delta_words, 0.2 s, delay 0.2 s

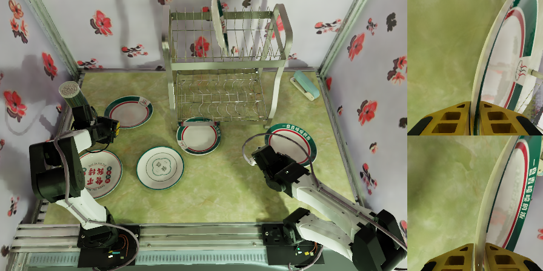R 283 858 401, 37 68 63, 38 -73 57, 7. L -337 897 572, 27 71 65, 18 -70 69, 6. Camera 951, 1 86 51, 100 -1 0

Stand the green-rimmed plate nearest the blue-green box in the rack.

R right 3 up 38 near 1 tipaway 6 cw 3 tipleft 3 close 7 L left 1 up 29 away 13 tipaway 4 ccw 1 tipright 1 close 6
